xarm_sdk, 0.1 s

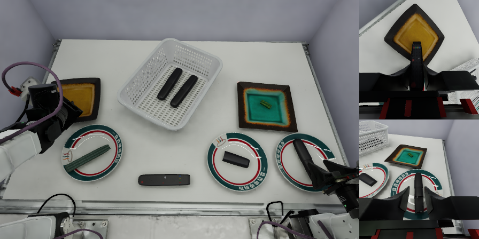R 179 -423 80, 97 16 -17, 16 -99 1, 43. L 353 351 95, 68 34 -65, 64 -71 30, 35. Camera 1 5 707, 47 -1 -88, -2 -100 1
right.set_servo_cartesian([179.3, -422.5, 80.2, 177.2, -80.4, 12.1])
right.set_gripper_position(421)
left.set_servo_cartesian([352.6, 350.7, 94.6, 155.1, -44.1, 60.0])
left.set_gripper_position(349)

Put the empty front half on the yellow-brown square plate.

right.set_servo_cartesian([179.7, -425.2, 82.0, 177.2, -80.3, 12.0])
right.set_gripper_position(414)
left.set_servo_cartesian([394.2, 376.6, 99.7, 156.1, -62.6, 61.6])
left.set_gripper_position(0)
